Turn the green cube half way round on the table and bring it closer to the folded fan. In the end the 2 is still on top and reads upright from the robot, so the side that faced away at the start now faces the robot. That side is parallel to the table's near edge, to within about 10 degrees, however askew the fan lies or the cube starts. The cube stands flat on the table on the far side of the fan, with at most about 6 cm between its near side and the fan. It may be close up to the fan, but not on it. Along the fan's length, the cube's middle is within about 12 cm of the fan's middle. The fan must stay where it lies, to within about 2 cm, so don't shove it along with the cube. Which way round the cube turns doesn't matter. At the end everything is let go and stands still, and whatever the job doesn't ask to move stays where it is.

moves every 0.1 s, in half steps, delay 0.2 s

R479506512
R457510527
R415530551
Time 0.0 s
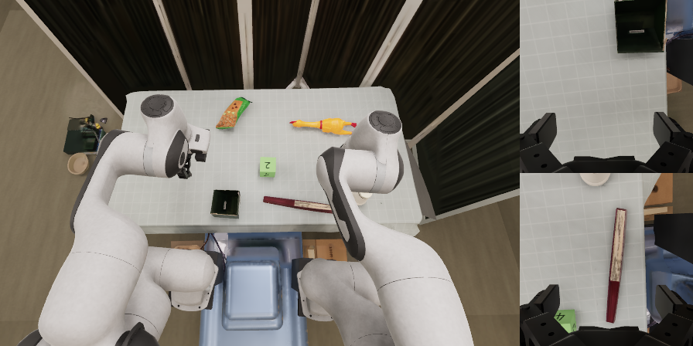C571 R566708319498600497491497400085e559621203 L444706331498600501489501401085e433621213

R379548571500500500500
R358572586
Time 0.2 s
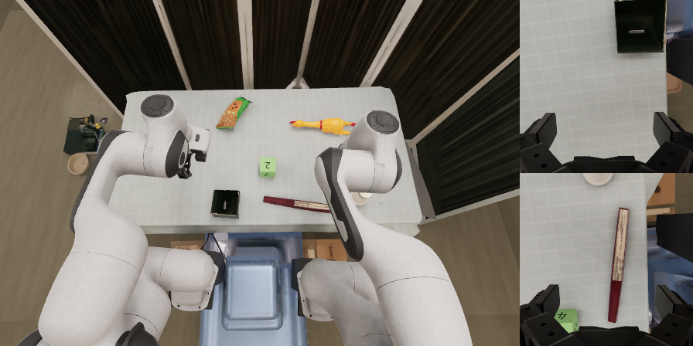C571 R565708320499600499491498400085e559621203 L444706331498600501489501401085e433621213

R353588592494498503500
R357602592492500503500
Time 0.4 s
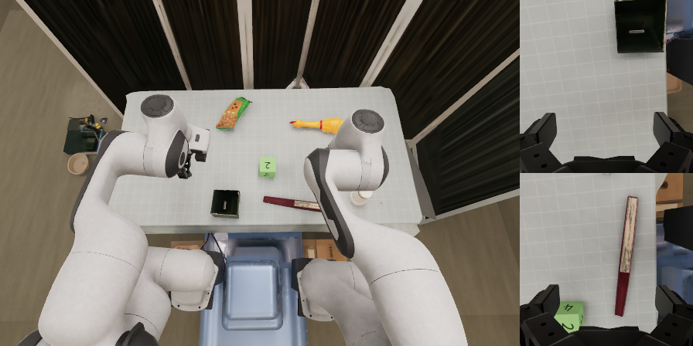C571 R559709323499600501491501400085e559620205 L444706331498600501489501401085e433621213

R363612591492500503500
R371620588492500503500
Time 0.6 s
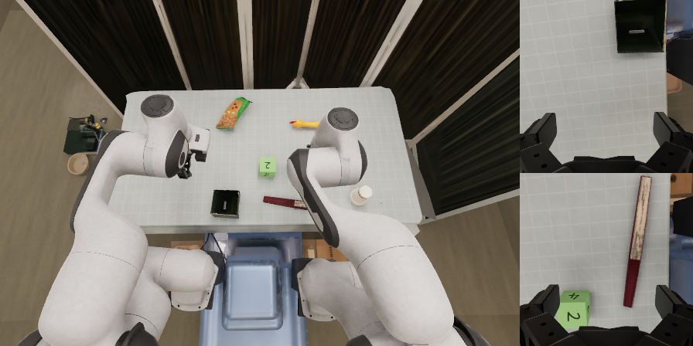C571 R549713329501600502493502400085e559618212 L444706331498600501489501401085e433621213

R372626584492500505500
R382636579492502503500
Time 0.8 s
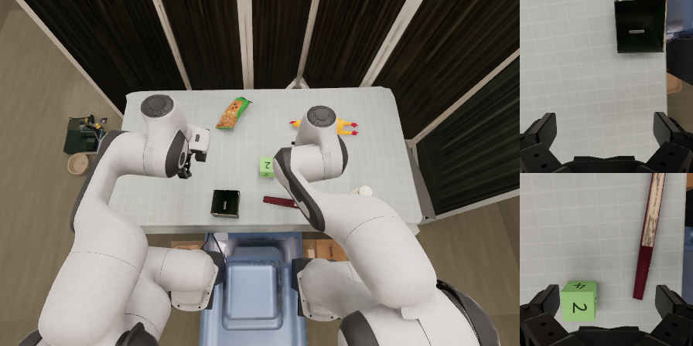C571 R537722336501600502494502400085e558614226 L444706331498600501489501401085e433621213

R388642577494502503500
R410634564
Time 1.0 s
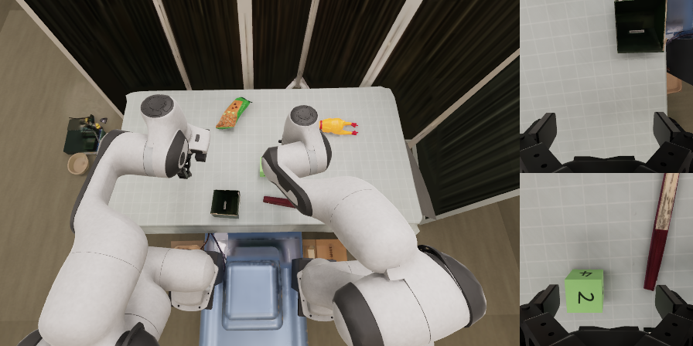C571 R528730342500600502494502400085e556614238 L444706331498600501489501401085e433621213

R425624554496500498500
R450598540
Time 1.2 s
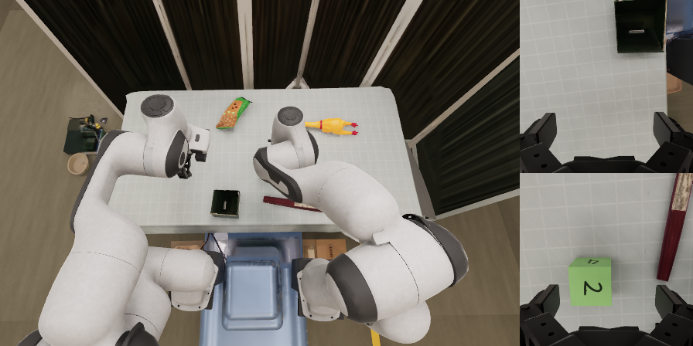C571 R520740346499600502494502400085e554615250 L444706331498600501489501401085e433621213

R463574530
R478544520
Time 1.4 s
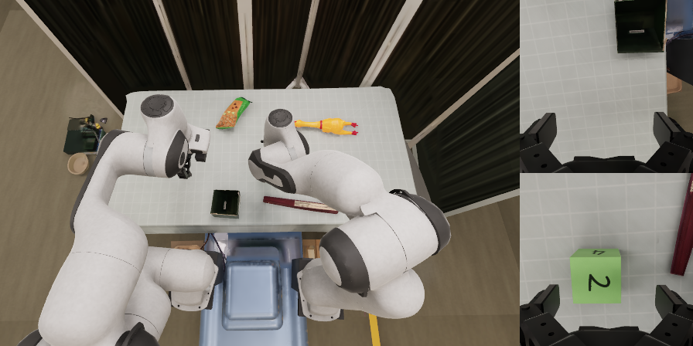C571 R515748349499600501494501400085e553617261 L444706331498600501489501401085e433621213

R487524513
R493512511
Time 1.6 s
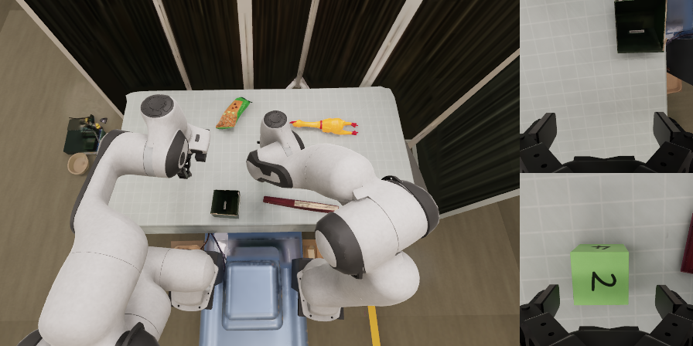C571 R512754351499600500494500400085e552619267 L444706331498600501489501401085e433621213

R495508507
R496508504
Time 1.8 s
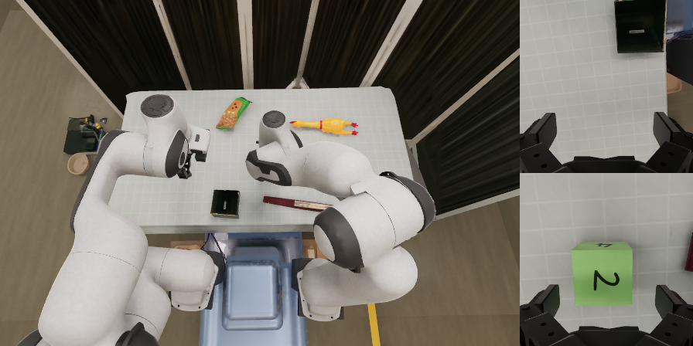C571 R512755352499600500494500400085e552620269 L444706331498600501489501401085e433621213

R496510504
R496510502
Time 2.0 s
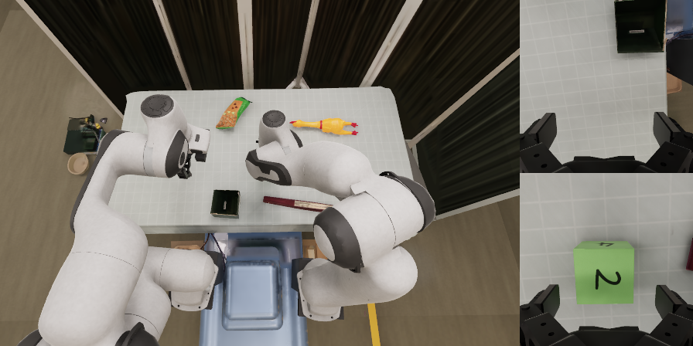C571 R512755352499600500494500400085e552620269 L444706331498600501489501401085e433621213

R496510502
R498508504
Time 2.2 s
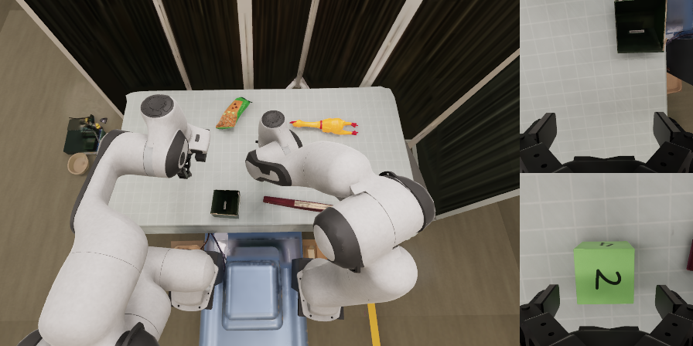C571 R511755352500600500494500400085e552620269 L444706331498600501489501401085e433621213

R500506504
R502502504
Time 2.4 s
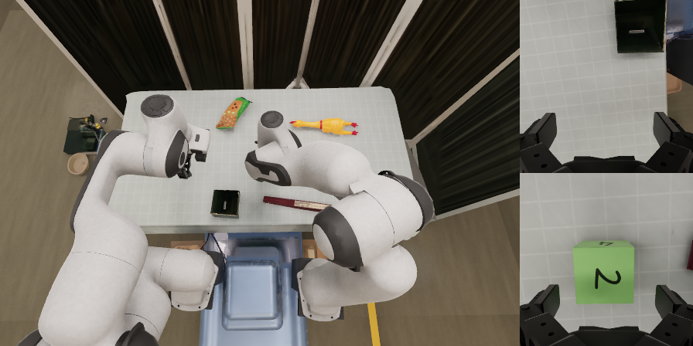C571 R511755352500600500494500400085e552620269 L444706331498600501489501401085e433621213

hold
hold
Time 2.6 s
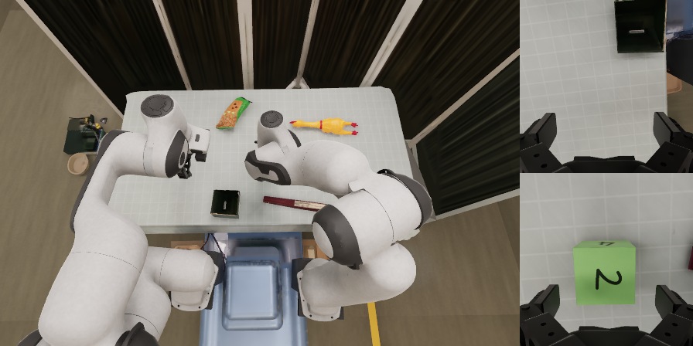C571 R511756352500600500494500400085e552621270 L444706331498600501489501401085e433621213

hold
hold
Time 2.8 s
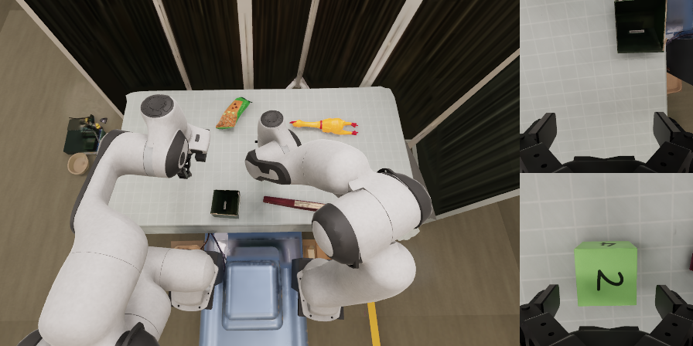C571 R511756353500600500493500400085e552621270 L444706331498600501489501401085e433621213

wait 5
R498516502500496500500
R495534507
R495552507
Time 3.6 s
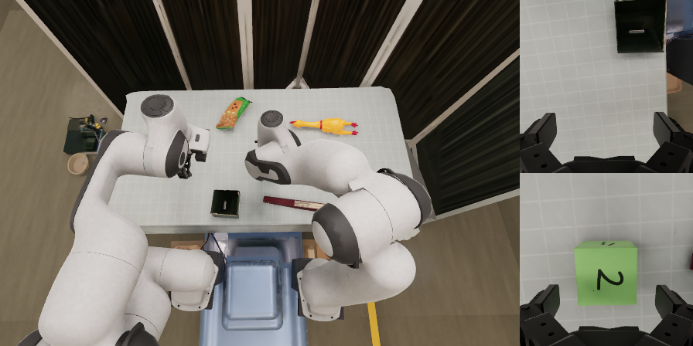C571 R511756353500600500494500400085e552621271 L444706331498600501489501401085e433621213

R494568505
R494576503
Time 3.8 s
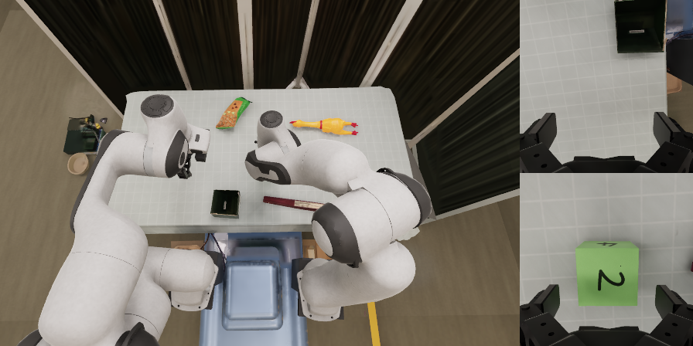C571 R511756353501600500495500400085e552621271 L444706331498600501489501401085e433621213

R494578503
R494576505
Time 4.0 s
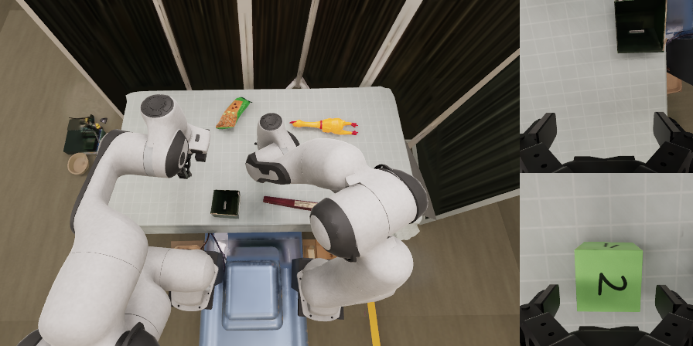C571 R511761353501600500496500400085e551623274 L444706331498600501489501401085e433621213

R494572505
R495558507
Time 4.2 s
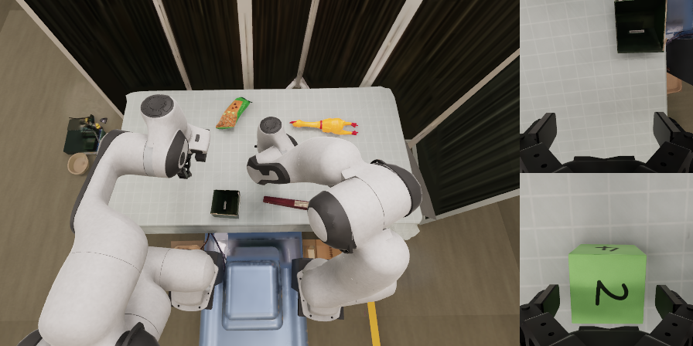C571 R511766353501600500496500400085e550625278 L444706331498600501489501401085e433621213

R495548509
R495530509500502502460
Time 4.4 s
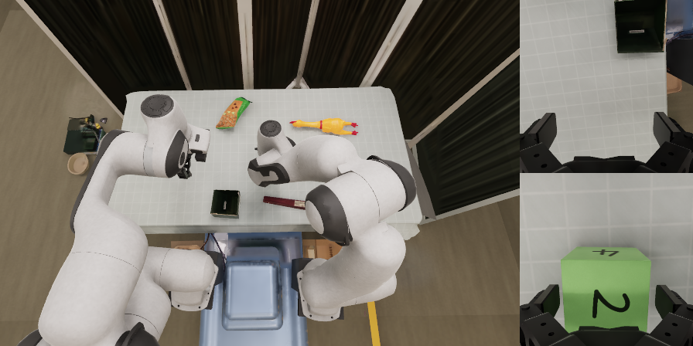C571 R511771353501600500496500400085e550627281 L444706331498600501489501401085e433621213

R495516509500502502460
R495508509500502502460
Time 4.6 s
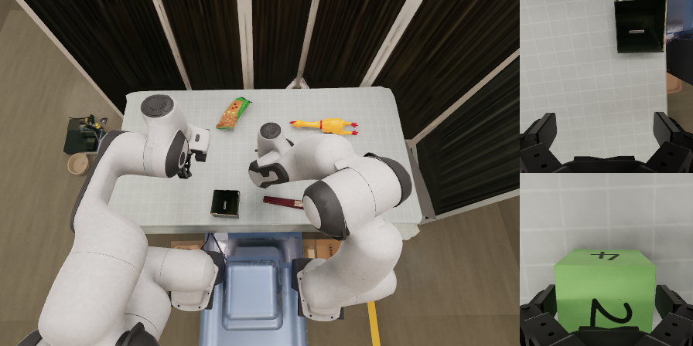C571 R511774353500600500496500400084e549628283 L444706331498600501489501401085e433621213

R495504507500502500460
R495506507500502500460
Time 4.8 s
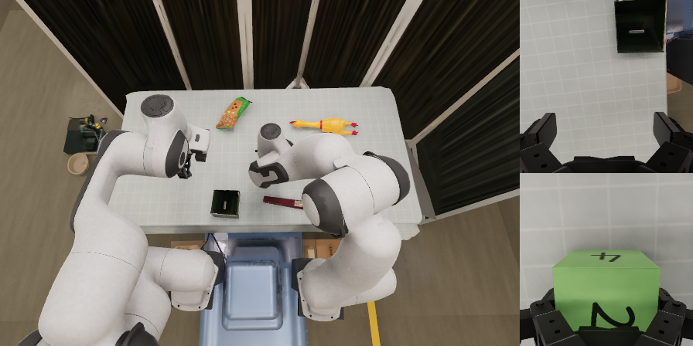C571 R511775353500600500496500400064e549629284 L444706331498600501489501401085e433621213

R496506504500502500460
R496494504500500500460
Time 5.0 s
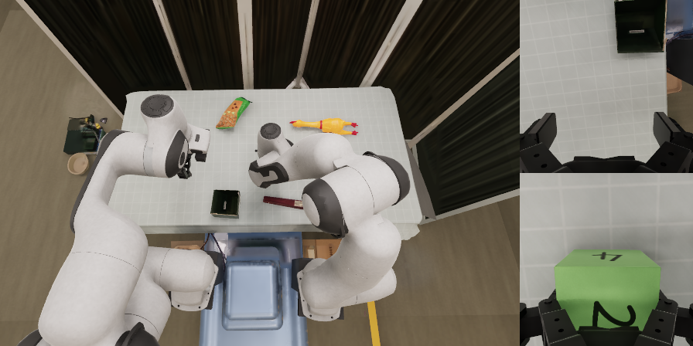C571 R511775353500600500496500400060e549629284 L444706331498600501489501401085e433621213

R496484504
R498462502
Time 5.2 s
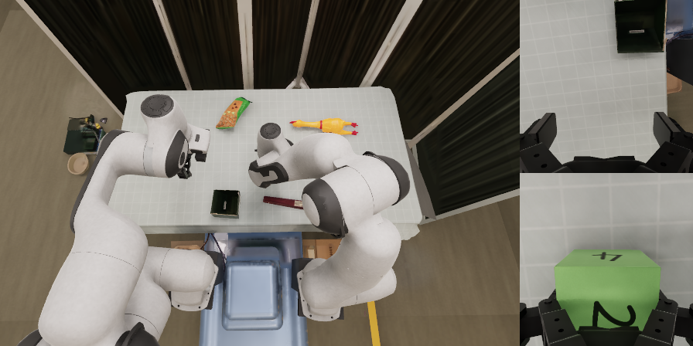C571 R511775353500600500496500400060e549629284 L444706331498600501489501401085e433621213

R500442500
R501430494
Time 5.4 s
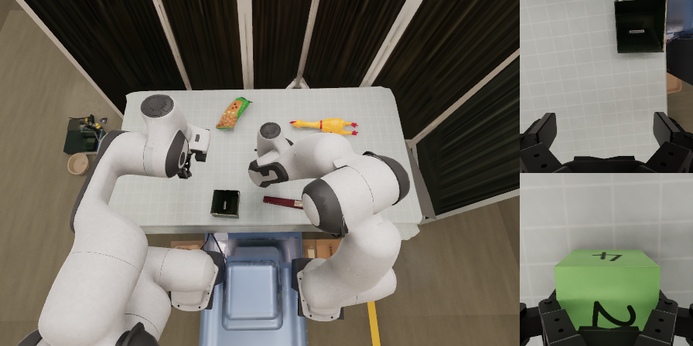C571 R510775354500600500495500400060e549629284 L444706331498600501489501401085e433621213

R501422490
R502436486
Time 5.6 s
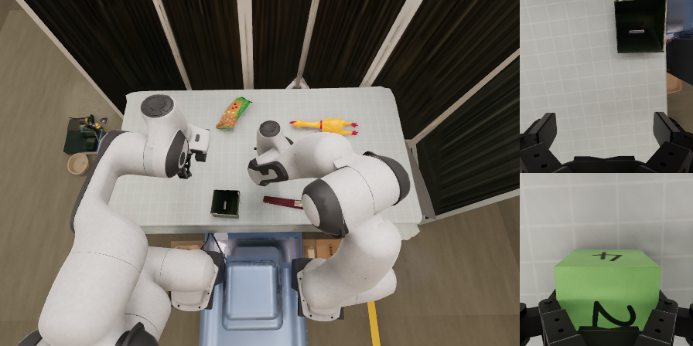C571 R510773355500600501496501400060e549628283 L444706331498600501489501401085e433621213

R504454483
R506472481
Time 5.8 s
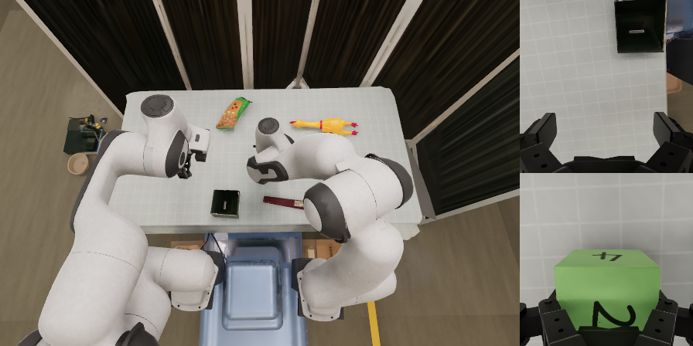C571 R510769356501600501496501400060e549627281 L444706331498600501489501401085e433621213

R508482479
R508488481
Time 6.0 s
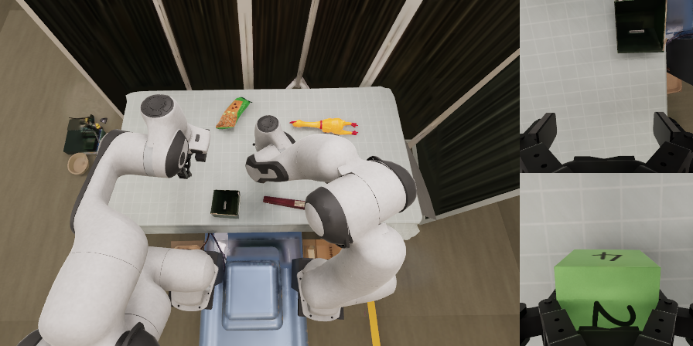C571 R510766356501600502496502400060e550626279 L444706331498600501489501401085e433621213

R506490483
R505492487
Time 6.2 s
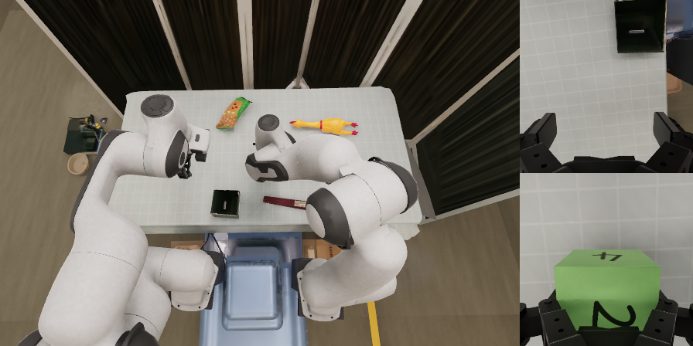C571 R510765355501600500495500400060e550625278 L444706331498600501489501401085e433621213

R501494494
R500496498
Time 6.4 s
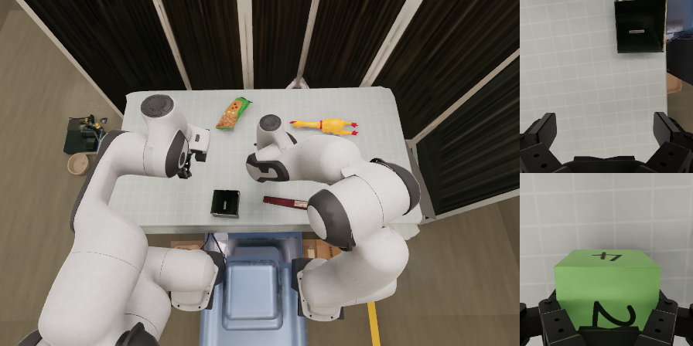C571 R510765354500600500496500400060e551624278 L444706331498600501489501401085e433621213

hold
hold
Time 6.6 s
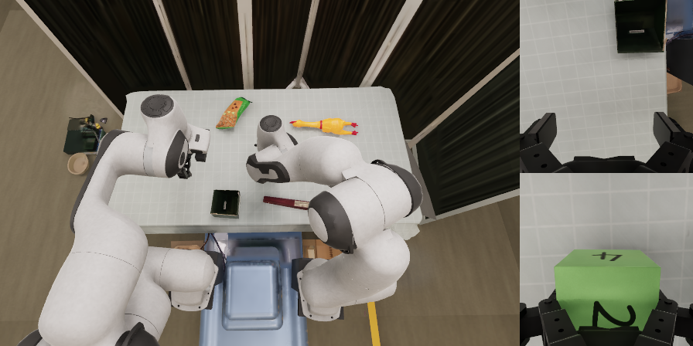C571 R511764353500600500496500400060e551624277 L444706331498600501489501401085e433621213

R498502502
R498504502
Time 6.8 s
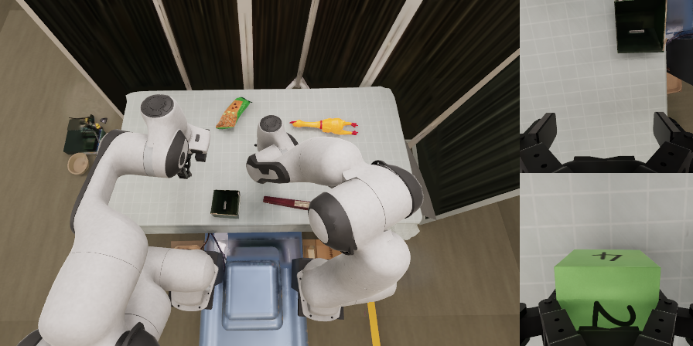C571 R511764353500600500496500400060e551624276 L444706331498600501489501401085e433621213

R498504502
R498504502
R498502502
R498502502
R498502502
R506500497500482500490
R513498493500462500490
R530496483500426500490
R545494473500398500490
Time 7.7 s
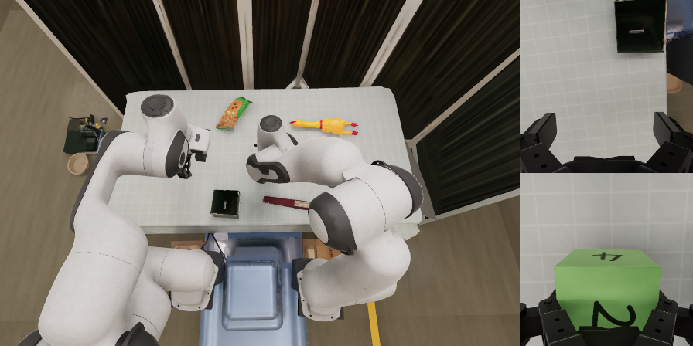C571 R511764353500600500501500400060e551624276 L444706331498600501489501401085e433621213

R557492466502378500490
R562488463502370502490
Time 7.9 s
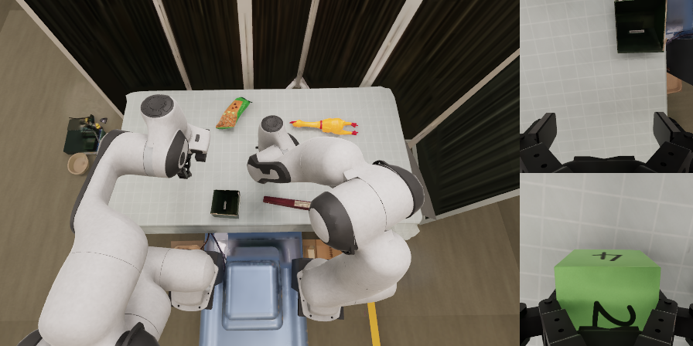C571 R512764353500600499520499402060e552624276 L444706331498600501489501401085e433621213

R562486461504368502490
R560486459506366501490
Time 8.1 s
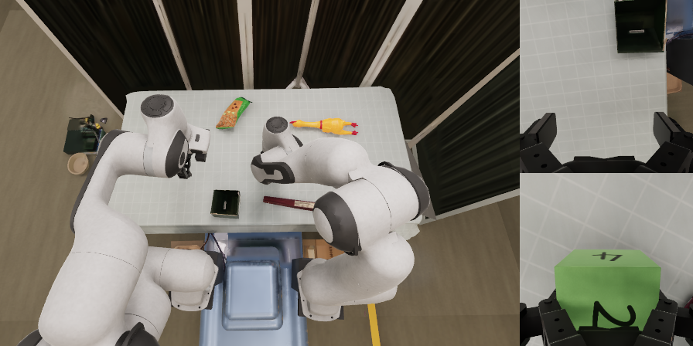C571 R516765351500600498550498414060e554623275 L444706331498600501489501401085e433621213

R558488460506364501490
R558488458506364501490
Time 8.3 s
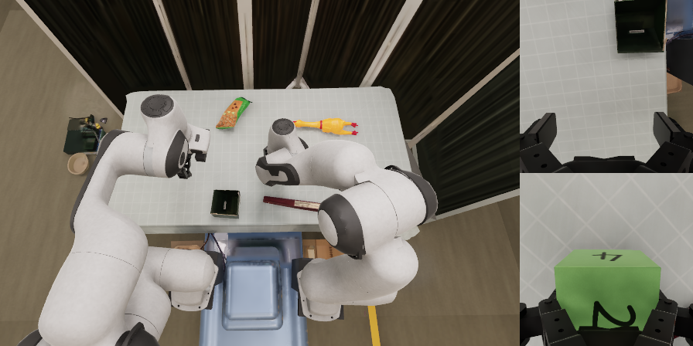C571 R521764348500600497577499436060e555622273 L444706331498600501489501401085e433621213

R556490460506368501490
R541490469506402499490
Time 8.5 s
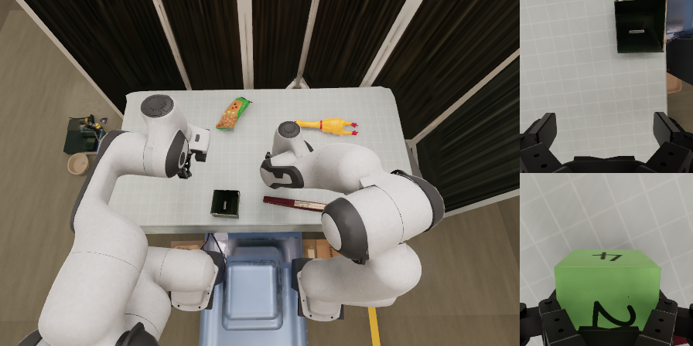C571 R525764345499600497594500467060e557620270 L444706331498600501489501401085e433621213

R543492471506400499490
R545492469506390499490
